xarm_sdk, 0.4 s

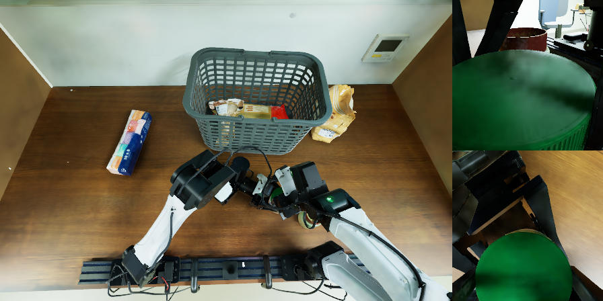R 194 -172 80, 35 19 -92, 48 -88 0, 67. L 196 -176 38, -50 -87 -5, -87 50 2, 62. Camera -18 27 802, 48 -2 -88, -2 -100 2
right.set_servo_cartesian([194.5, -171.9, 79.5, -179.8, -23.6, 28.7])
right.set_gripper_position(478)
left.set_servo_cartesian([196.5, -176.1, 38.3, 153.9, -87.1, -93.7])
left.set_gripper_position(445)

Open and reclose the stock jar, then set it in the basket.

right.set_servo_cartesian([196.0, -177.2, 78.6, -179.6, -23.1, 24.9])
right.set_gripper_position(359)
left.set_servo_cartesian([198.4, -176.5, 38.6, 158.3, -87.1, -97.2])
left.set_gripper_position(354)
